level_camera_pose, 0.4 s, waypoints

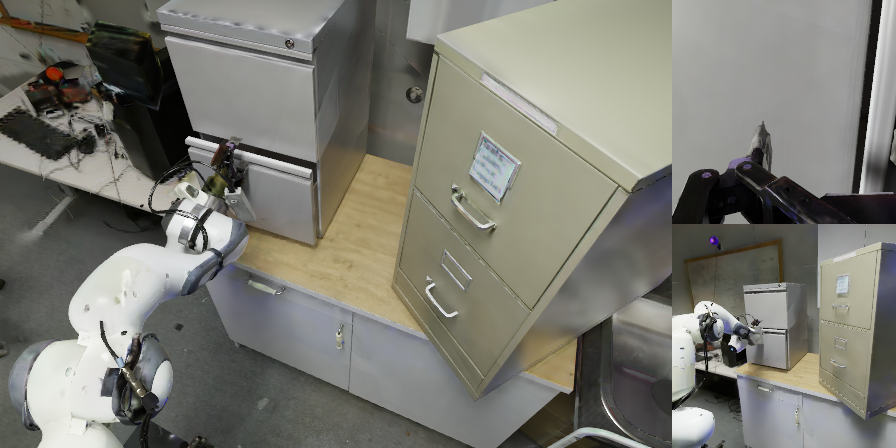R -247 738 883, 34 -23 91, 8 97 21, 80. Camera 1113, 0 77 64, 100 0 0
R438684471534477591508597521080

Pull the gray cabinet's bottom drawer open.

R431682451534474590509597524079
